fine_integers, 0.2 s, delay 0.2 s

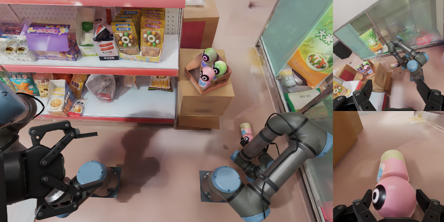R 351 -604 29, 84 10 -53, 3 -99 -14, 87. L -72 97 889, 40 -77 -50, -88 -18 -44, 88. Camera -169 -32 1239, 51 1 -86, 4 -100 1
35063,-60402,2868,-26358,672,-14419,8735,-7170,9747,88927,17250,-18139,13927,8759

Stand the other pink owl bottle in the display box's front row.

35079,-60450,2825,-26355,682,-14437,4760,-7165,9745,88924,17253,-18155,13917,8760
